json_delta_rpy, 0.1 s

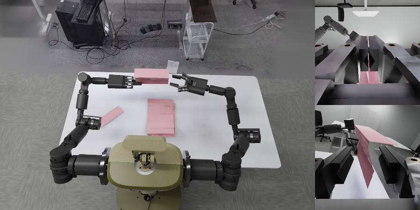R 517 -130 447, 27 96 -8, 92 -24 30, 39. L 553 82 355, 2 -100 -4, 100 2 0, 1. Camera -142 -41 1379, 46 0 -89, 4 -100 2

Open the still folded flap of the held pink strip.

{"right": {"position": {"x": 2.0, "y": 0.2, "z": -3.8}, "rotation": {"roll": 0.2, "pitch": -2.2, "yaw": 2.7}, "grip": 0.52}, "left": {"grip": 0.00}}
